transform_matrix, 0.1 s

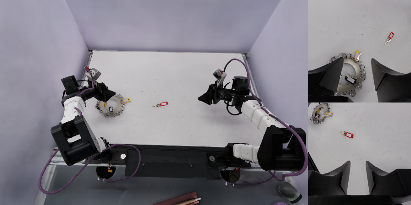R 288 -178 149, 50 76 -42, 67 -64 -37, 36. L 306 306 169, 70 -63 -34, -60 -77 19, 65. Camera -186 41 880, 51 3 -86, 3 -100 -2
right matrix: 0.549 0.672 0.496 0.288 0.101 -0.643 0.759 -0.178 0.830 -0.366 -0.421 0.149; gripper: 0.036
left matrix: 0.381 -0.603 0.700 0.306 -0.069 -0.774 -0.629 0.306 0.922 0.192 -0.337 0.169; gripper: 0.065

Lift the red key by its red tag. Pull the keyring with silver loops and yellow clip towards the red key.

right matrix: 0.372 0.862 0.343 0.301 0.243 -0.447 0.861 -0.136 0.896 -0.237 -0.376 0.151
left matrix: 0.310 -0.728 0.612 0.315 -0.162 -0.674 -0.720 0.316 0.937 0.124 -0.327 0.162; gripper: 0.064
